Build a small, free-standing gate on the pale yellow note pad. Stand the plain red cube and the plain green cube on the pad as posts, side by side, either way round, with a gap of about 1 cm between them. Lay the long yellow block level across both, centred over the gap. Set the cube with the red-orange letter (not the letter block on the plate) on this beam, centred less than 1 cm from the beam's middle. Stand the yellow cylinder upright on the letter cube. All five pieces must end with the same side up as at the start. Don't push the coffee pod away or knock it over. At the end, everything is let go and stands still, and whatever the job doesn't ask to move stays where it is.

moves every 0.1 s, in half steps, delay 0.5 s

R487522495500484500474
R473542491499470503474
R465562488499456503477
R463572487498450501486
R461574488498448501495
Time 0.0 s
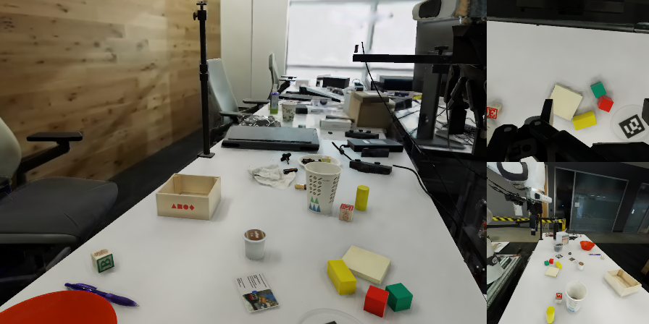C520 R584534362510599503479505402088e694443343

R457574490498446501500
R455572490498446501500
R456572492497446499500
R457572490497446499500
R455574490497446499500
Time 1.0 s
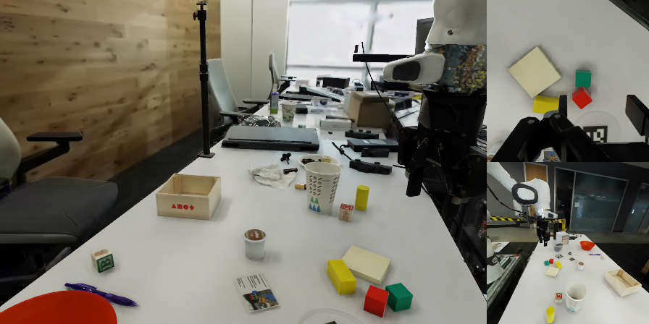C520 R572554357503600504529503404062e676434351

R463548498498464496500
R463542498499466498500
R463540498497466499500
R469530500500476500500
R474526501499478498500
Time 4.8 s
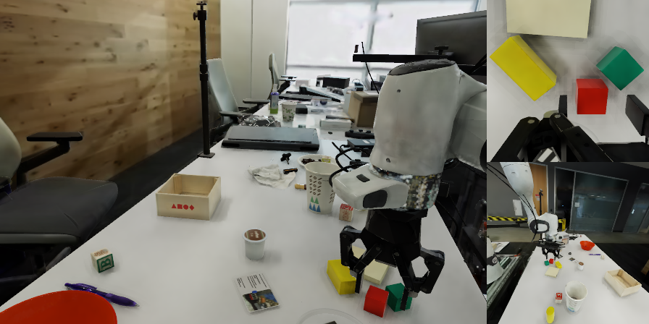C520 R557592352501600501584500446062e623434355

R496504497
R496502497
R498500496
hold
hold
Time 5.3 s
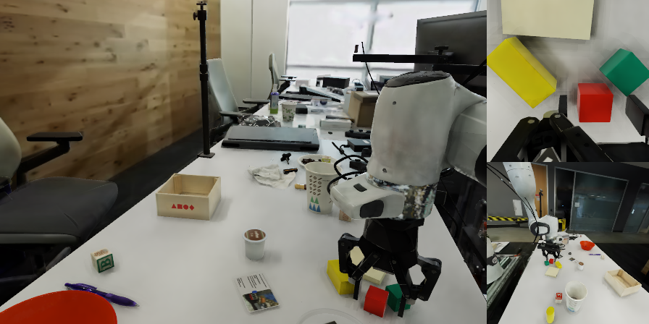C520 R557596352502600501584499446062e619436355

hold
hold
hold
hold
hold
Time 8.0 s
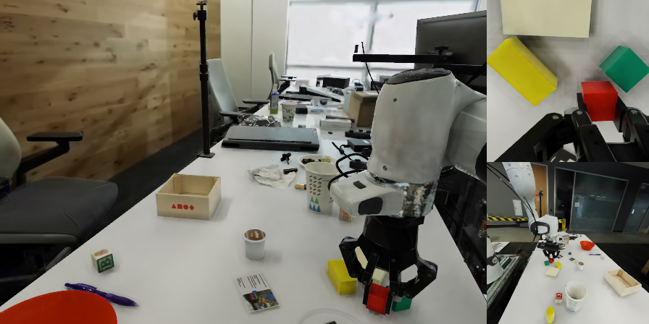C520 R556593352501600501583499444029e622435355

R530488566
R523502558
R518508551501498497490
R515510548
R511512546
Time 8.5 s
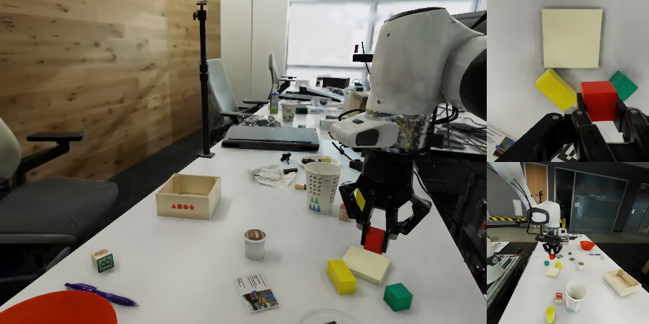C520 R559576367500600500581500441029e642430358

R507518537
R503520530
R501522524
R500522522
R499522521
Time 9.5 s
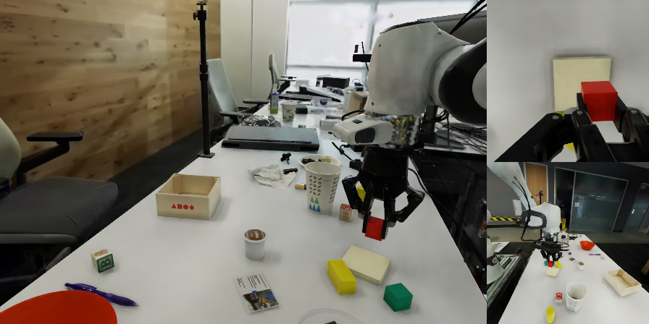C520 R564580380502600500580498439029e641430360

R494502512
R494500512
R494500512
R495500509
R496502506
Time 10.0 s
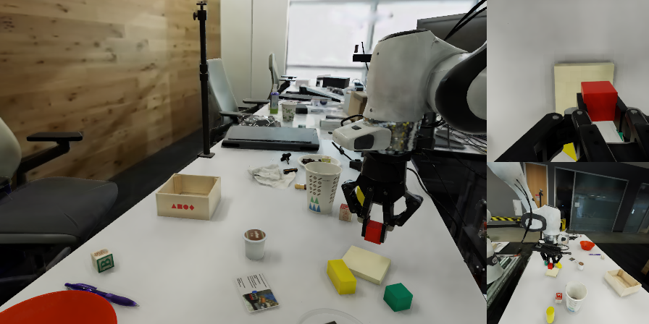C520 R565582381502600500580498440029e638431361

hold
hold
R496500497
R496498497
R496498497
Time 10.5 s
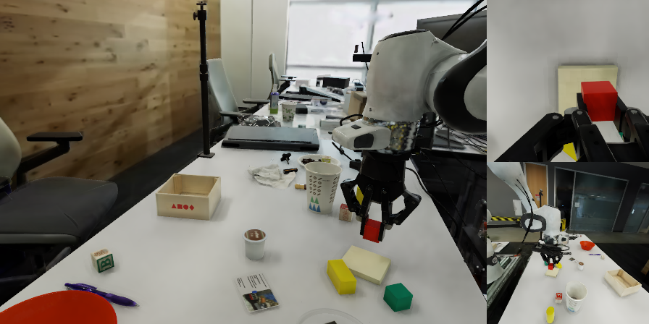C520 R564582382501600500580499441029e638431361

hold
hold
hold
hold
R502516499500502500490
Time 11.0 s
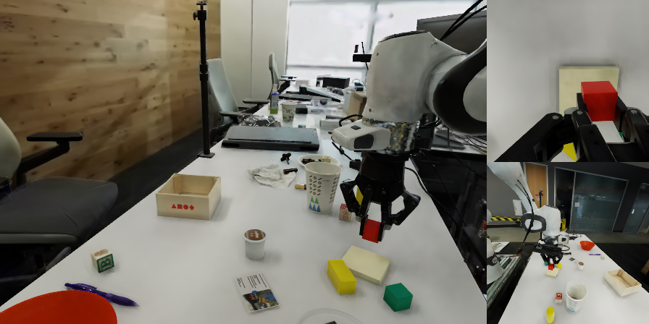C520 R564583383501600500581500441029e637431361

R502528499
R500538500
R500540500
R500536500
R499530498
R497524499
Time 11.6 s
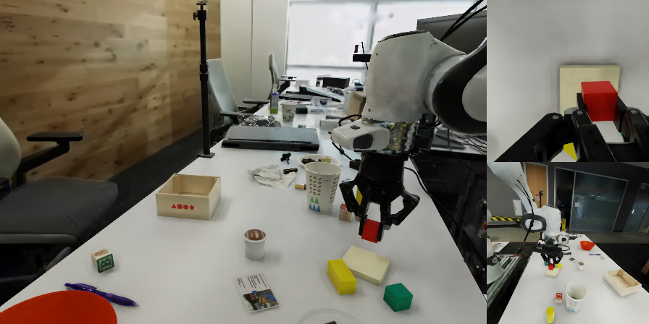C520 R564583382501600500581500441029e637431361

R496522500
R496520500
R496518500
R497512499
R497506499
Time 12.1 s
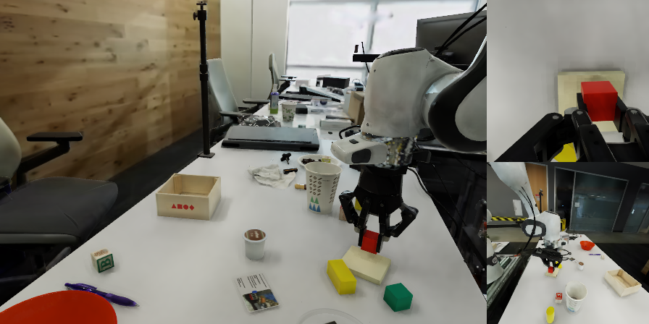C520 R564589382501600500580499440029e630432362

hold
hold
hold
hold
hold
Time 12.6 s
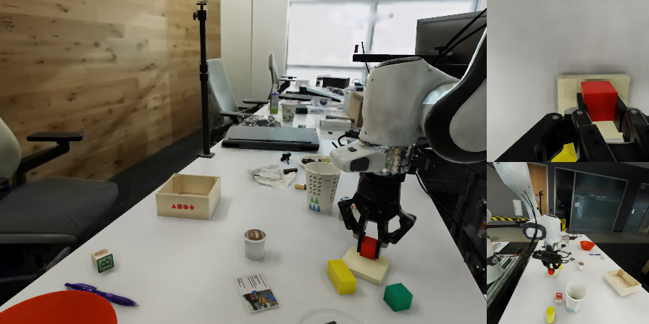C520 R564592382501600500580499440029e625434362

hold
hold
R501500497500502500540
R502500499500502500540
R502500499500502500540
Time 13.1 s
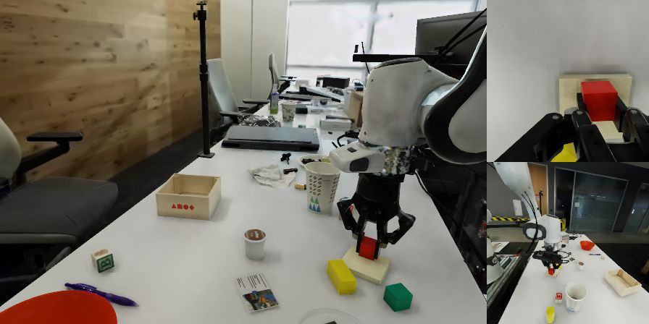C520 R564592383501600500580500440029e625434363

R503500501500502500540
R503500501500502500536
R503500501500502500528
R503500501500502500519
R503500501500502500510
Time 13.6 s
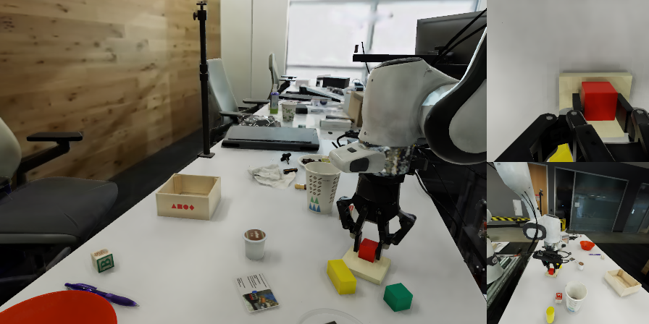C520 R564592382501600500580500441042e625434362

hold
hold
hold
hold
hold
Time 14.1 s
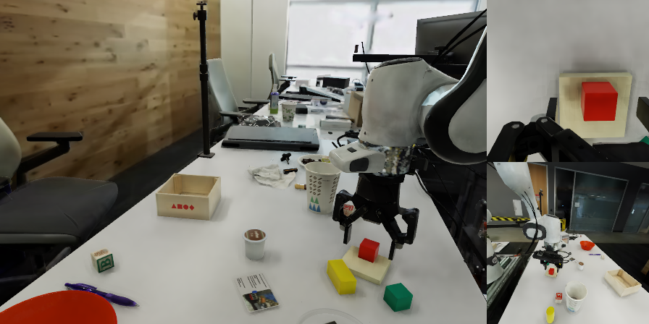C520 R564592382501600500580500440081e625434362

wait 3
R499464498
R499430498
R503404479500484500500
R508386461500468500500
R512398447500458500488
R518418440500452500488
R521442439502448499491
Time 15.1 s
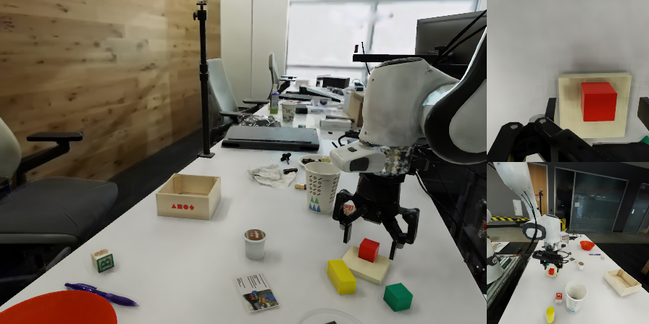C520 R564592382500600500579500439082e627433362

R524460439502446499500
R521472439504446498500
R520480439503446496500
R518492440503444496500
R516500441504444498500
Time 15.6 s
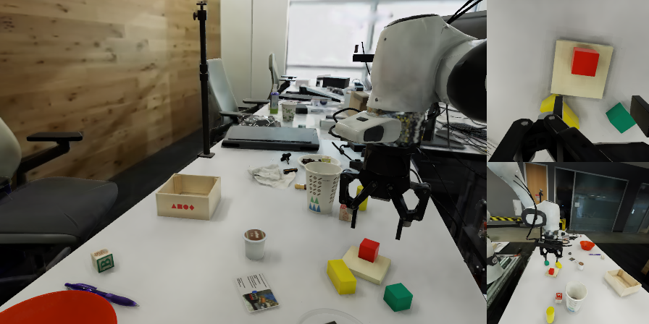C520 R563577374499600499589500454070e644430360

R516516455504448498500
R511524468502452499500
R507528481502460499500
R501532493502466499500
R498532501502472499500
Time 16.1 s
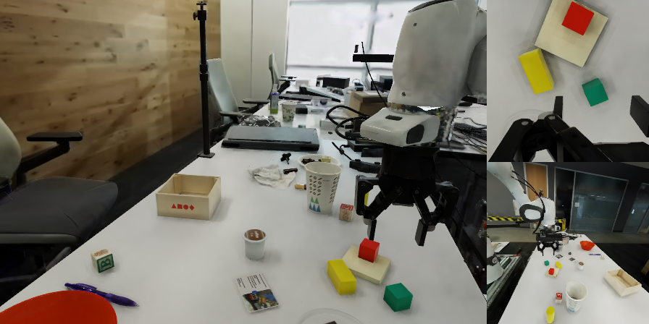C520 R564573363499600499598501481070e651430358

R495530504502476499500
R496528506502478499500
R496526506502480499500
R496524506502480499500
R497522508502482499500
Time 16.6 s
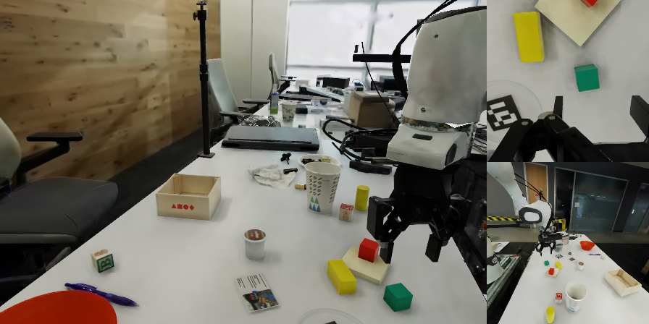C520 R567577355500600499600500508070e649430358

R495516509502486499500
R495510509502490499500
R495504507502492499500
R495502507500492500500
R494500505500492500500
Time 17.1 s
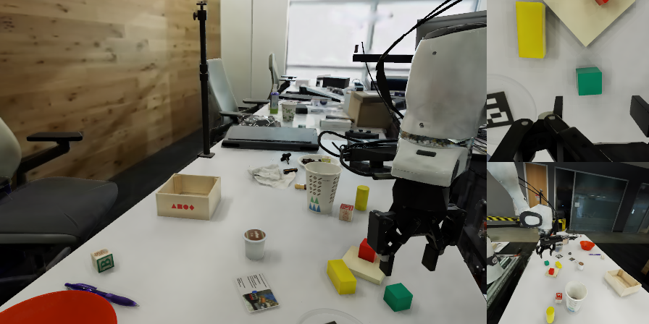C520 R567582354500600500598500518070e643430358

R494500505500492500500
R494500505
R495500503
R495502503
hold
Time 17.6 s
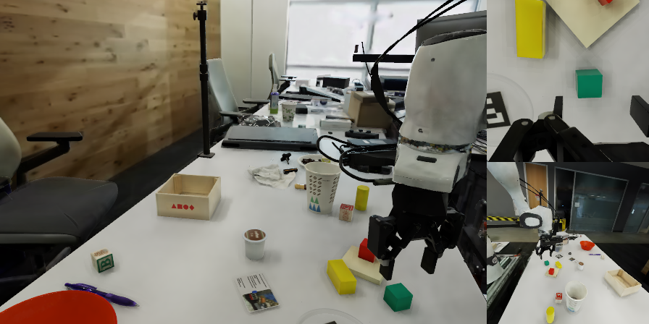C520 R567583355500600500598500521070e641430357

hold
hold
hold
hold
hold
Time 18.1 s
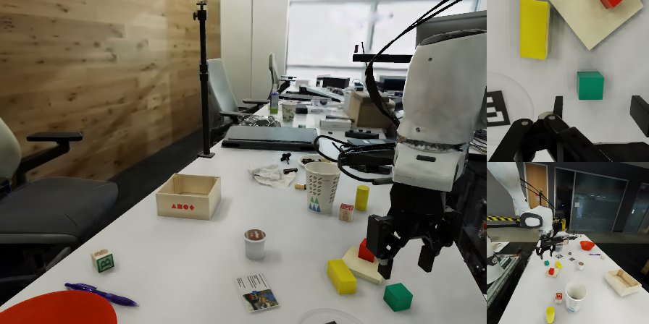C520 R566583355500600500597500523070e641430358

hold
R502518499
R502534499
R502546499
R504550500
R505538497
R504532498
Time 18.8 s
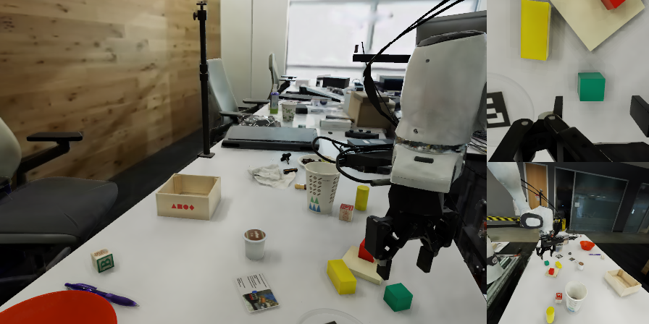C520 R566584355500600500597500524070e639430357

R499524498500500500500
R496522497
R498522496
R498522496
R498522496500498500500
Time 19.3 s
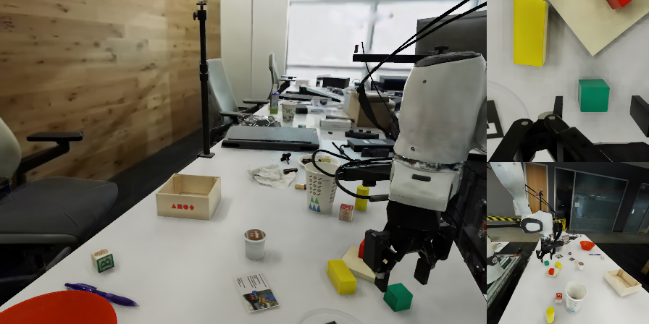C520 R566590356500600500597500524070e632432356

R500518496
R499512494
R499508494
R499502494
R499500494
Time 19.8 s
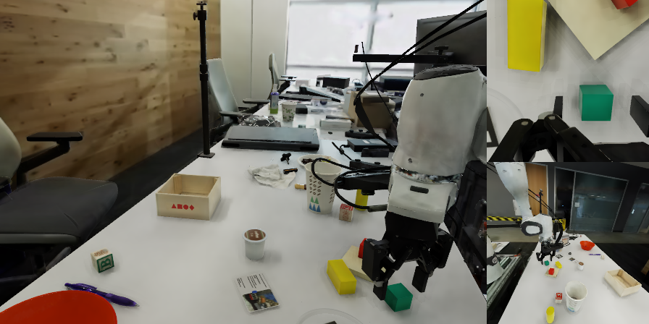C520 R566594356500600501597500524070e626433355

R499500494
R501500493
R501500493
R501500493
R500500496
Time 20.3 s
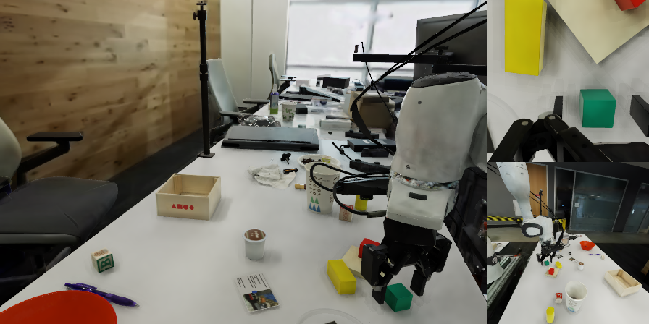C520 R566596356500600501597500525070e624434355

hold
hold
hold
hold
R501500502500500500460
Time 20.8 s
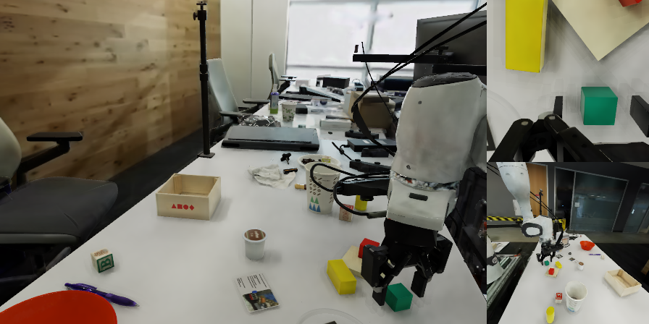C520 R566596356500600501597500525070e623434355

R501500502500500500460
R501500502500500500460
R501500502500500500460
R501500502500500500460
R501500502500500500461
R501500502500500500470
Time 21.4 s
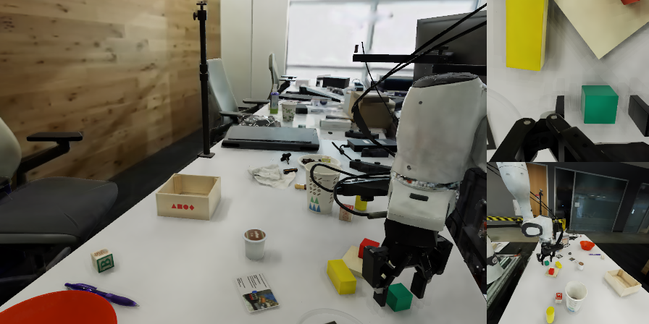C520 R566596355500600501597500525062e623434355

R501500502499500498472
R501500502499500498472
R501500502500500500472
hold
hold
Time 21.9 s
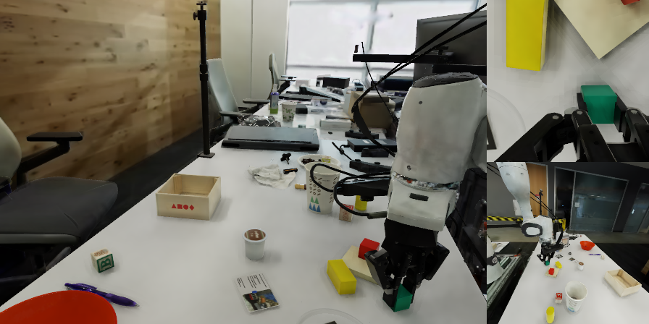C520 R566596355500600501597500525029e623434355

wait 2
R502466499
R502432499
R500398500500516500490
R501370502500532500490
R498362510499544503490
R500364518499550503490
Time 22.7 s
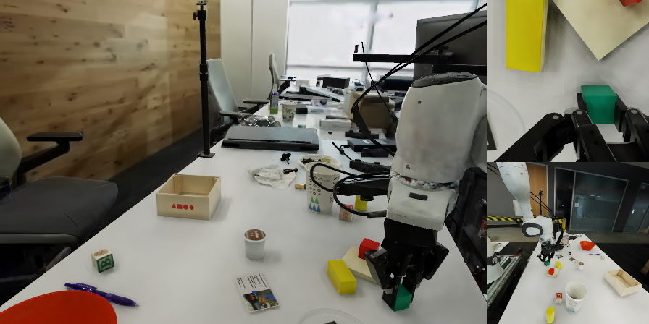C520 R566596355500600500597500525029e623434355

R496410533501552502490
R492456544503552501490
R489496552502550499490
R486522553503550496490
R478532555503552496490
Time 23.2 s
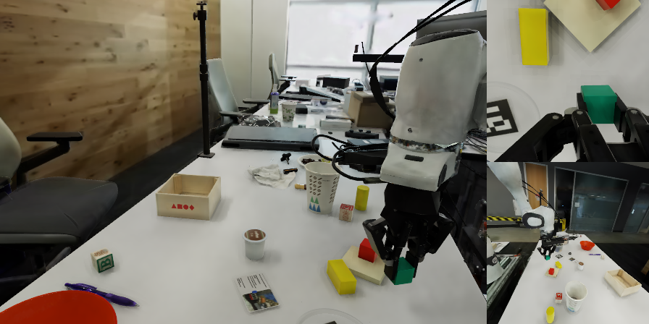C520 R565581356501600500599499512029e640430357

R470534552502550499490
R473530540502538499490
R476528534502534499490
R477524527502530499490
R478522524500528500490
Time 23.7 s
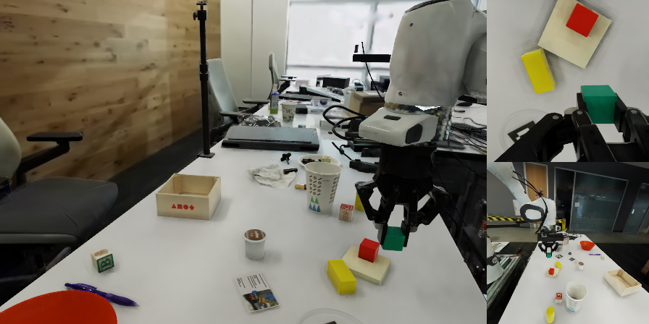C520 R563574364500600499598500481029e650430359

R482518522500526500490
R484514517500522500490
R486516513500522500490
R488516508500524500490
R489518505500528500490
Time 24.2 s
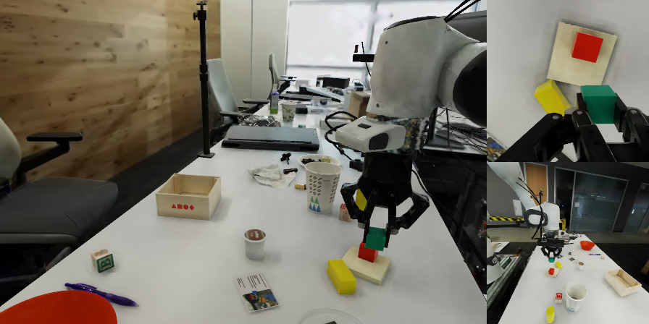C520 R561579371500600500592500460029e640430359

R489520505500528500490
R488516503499522503490
R490510503499516503490
R490504503501510502490
R492500502500508500490
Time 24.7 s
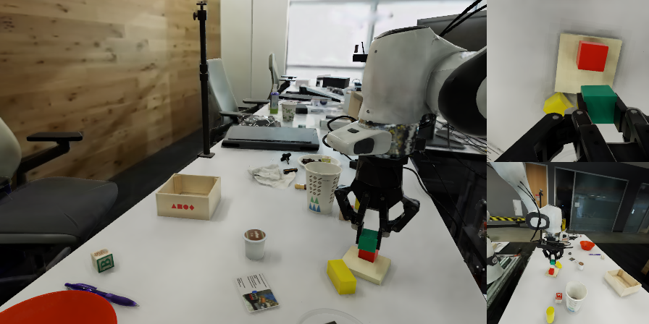C520 R559582374501600501586499449029e636431360

R492500502500506500490
R492500502
R496500500
hold
hold
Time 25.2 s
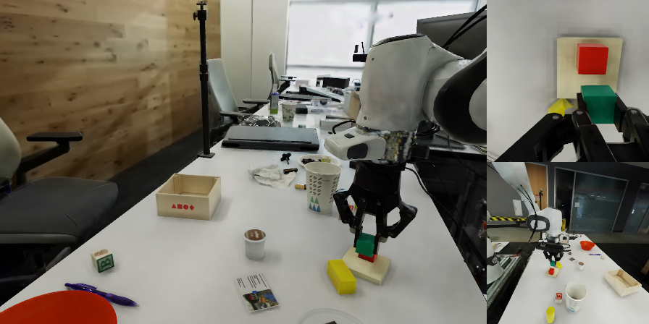C520 R559584375501600500581500442029e633432360

hold
hold
hold
hold
hold
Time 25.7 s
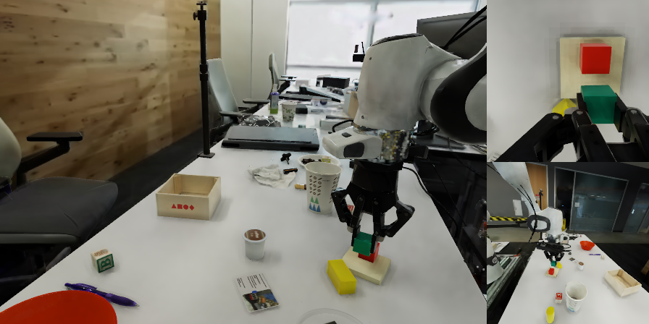C520 R558584375500600500580500440029e632432360

hold
R501514502
R501524502
R501532502
R496534502
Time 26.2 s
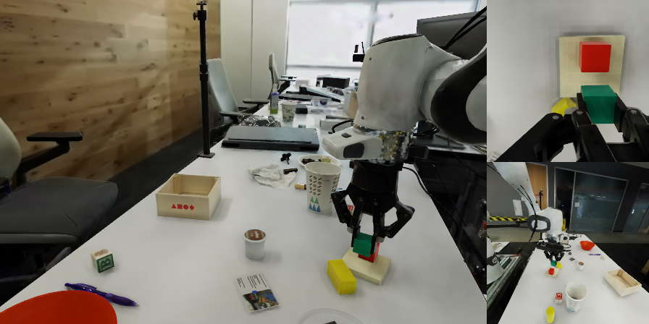C520 R558584375500600500580500440029e632432360

R496530502
R495528503
R495524503
R495522503
R495520503500496504490
R494514501500494504490
R494510501501494502490
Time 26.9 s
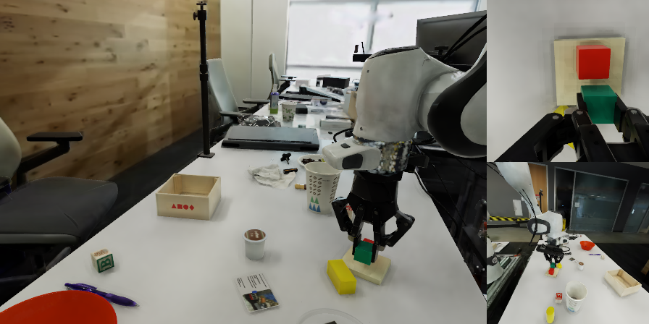C520 R559589375502600500579499438029e627433360

R495504498501494502490
R495502498
R495500498
R496500500
hold
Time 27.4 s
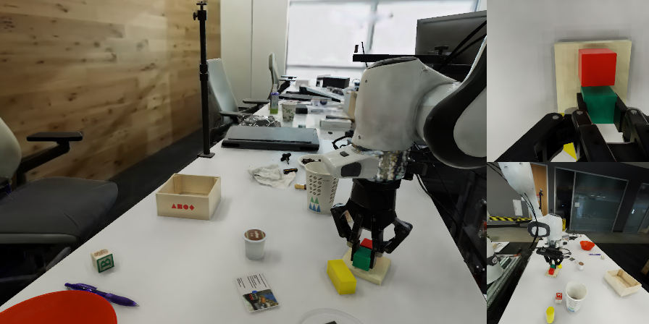C520 R559592375501600500578499438029e623434360

hold
hold
hold
R502502504
R502500504
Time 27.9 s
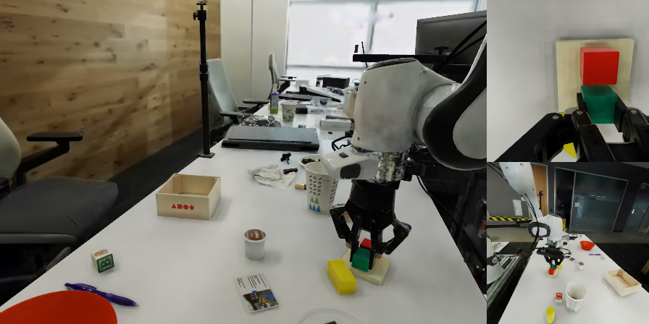C520 R558592375501600500579499439029e623435360

hold
hold
hold
hold
hold
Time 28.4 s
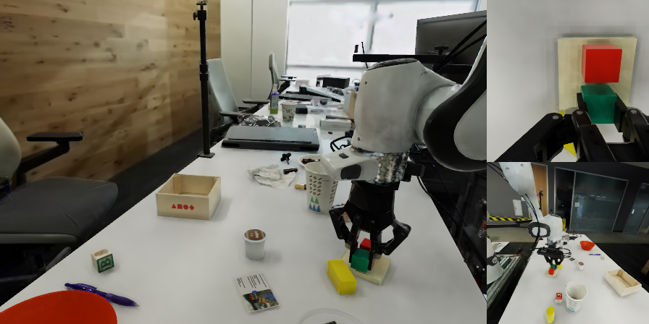C520 R558593375501600500580500440029e622435360

R502500499500500500519
R502500499500500500519
R502500499500500500519
R502500499500500500512
hold
hold
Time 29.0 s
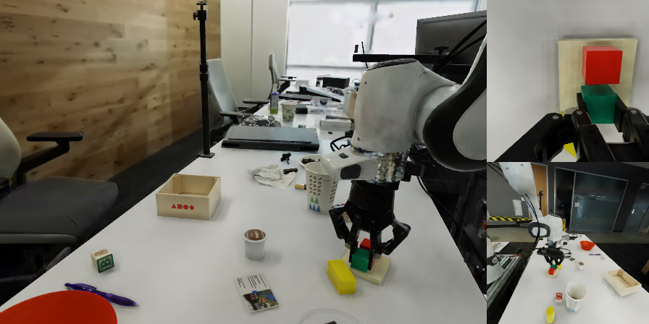C520 R558593375501600500580500440029e622435360

hold
hold
hold
hold
hold
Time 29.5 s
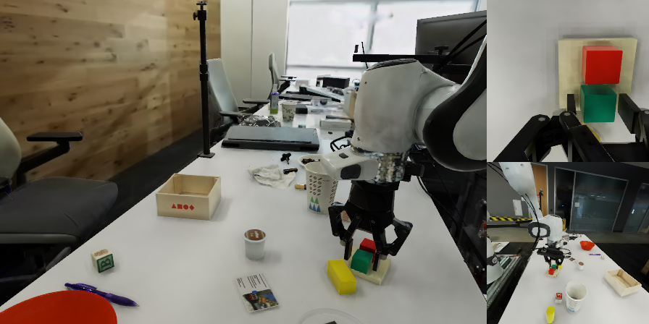C520 R558593375501600500580500440048e623434360

hold
R500464500
R500430500
R499396498504488498500
R499374498508474494500
R489386490512466492506
R478408482514460493506
R463444469514458493505
R454472460515454490500
R452502461517452489500
R456522468517454489500
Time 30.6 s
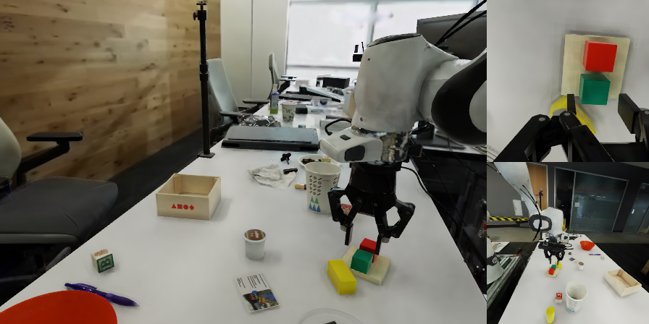C520 R557582375502600503586500449049e632432360

R467528478511466490500
R476536487509472491500
R480536494508476494500
R480534496507478497500
R482532495506480499500
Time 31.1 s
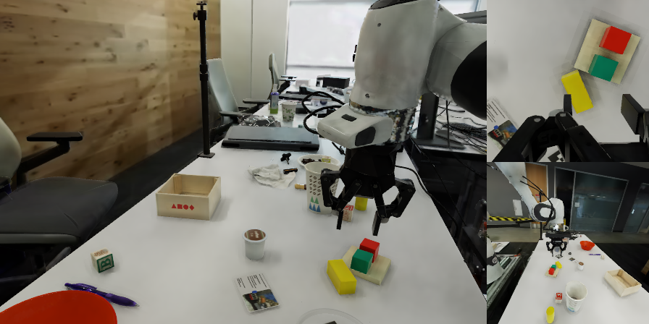C520 R551572370501599515597503476054e638431358

R483526493506484499500
R486524494506480499500
R486522494509478500500
R486522494509476500500
R488518493509480500500
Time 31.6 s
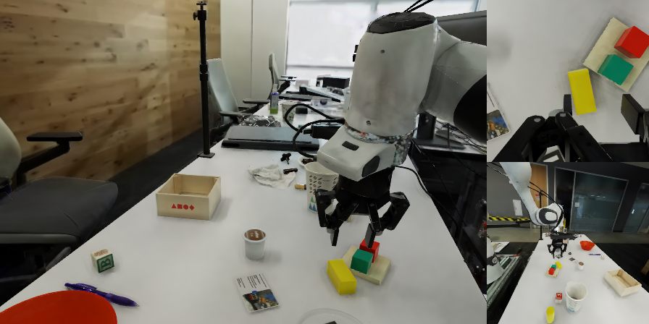C520 R549578368501598521600500494054e631432357

R492514493504490500500
R492508493
R492504493
R490502494
R490502494
